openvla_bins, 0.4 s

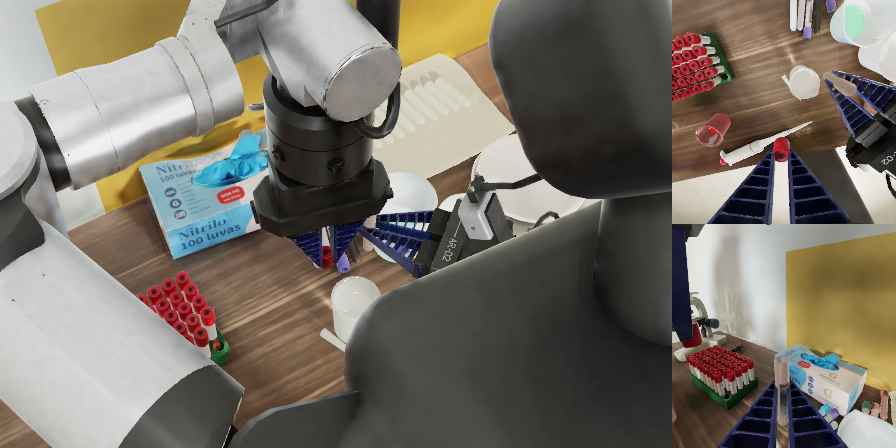R 34 1 977, -93 -30 20, 36 -77 53, 11. L -10 30 893, 0 56 83, 96 -24 16, 14. Camera 977, 0 -57 -82

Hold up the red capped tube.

128 128 128 128 128 128 0 101 194 147 128 128 128 0
